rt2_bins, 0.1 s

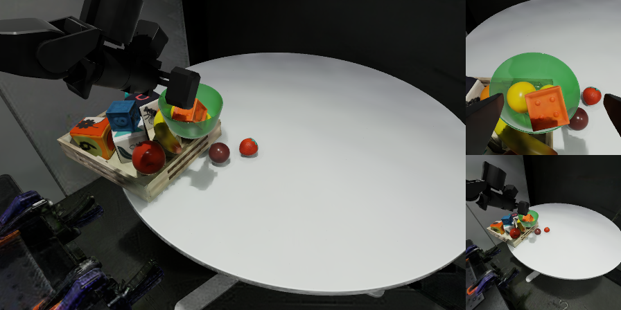R 494 12 221, 81 20 -56, 23 -97 -2, 86. Camera 205 -414 487, 54 51 -67, 68 -74 -1

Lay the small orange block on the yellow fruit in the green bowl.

0 124 127 133 127 128 128 1
